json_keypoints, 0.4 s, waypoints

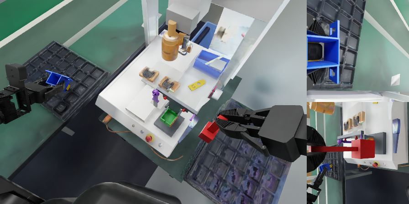R 324 -135 355, 27 63 -73, -92 39 -1, 10. L 422 507 117, 81 0 -58, -4 -100 -6, 50. Camera 160 -9 711, 42 12 -90, 26 -96 0
{"right": {"points": [291.2, -210.4, 442.1, 337.6, -140.8, 354.7, 309.8, -129.2, 354.5]}, "left": {"points": [323.7, 506.4, 186.1, 420.2, 471.7, 114.5, 422.8, 541.8, 118.6]}}

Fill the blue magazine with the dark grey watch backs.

{"right": {"points": [291.1, -210.3, 442.3, 333.0, -138.8, 354.9, 314.5, -131.0, 354.7]}, "left": {"points": [263.2, 516.4, 188.4, 339.8, 466.9, 105.3, 355.1, 522.5, 106.2]}}
